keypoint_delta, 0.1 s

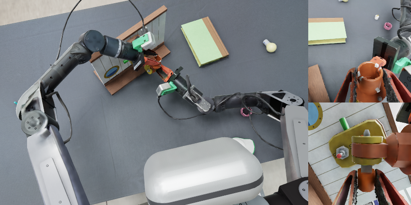R 18 857 377, -76 -10 64, 32 -91 24, 18. L 3 783 372, 82 58 3, 16 -17 -97, 29. Camera 1029, 0 96 27, 100 0 0

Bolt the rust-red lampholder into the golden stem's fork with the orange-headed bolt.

R498503499508479506498511497 L499501501497503518504496480
